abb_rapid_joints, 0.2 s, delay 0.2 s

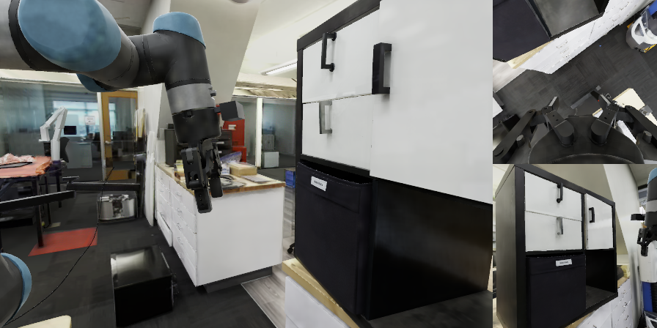R joints -200 -110 111 -101 -93 15, 409 -18 353, 15 -11 -98, -58 -81 0, 85. Camera 239 -439 484, 49 86 -14, 87 -49 2
MoveAbsJ [-199.8,-110.0,110.7,-101.2,-92.9,15.4], vmax, fine, tool0;
g_MoveTo 84.9;

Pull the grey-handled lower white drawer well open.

MoveAbsJ [-190.3,-97.6,100.1,-123.5,-98.2,11.1], vmax, fine, tool0;
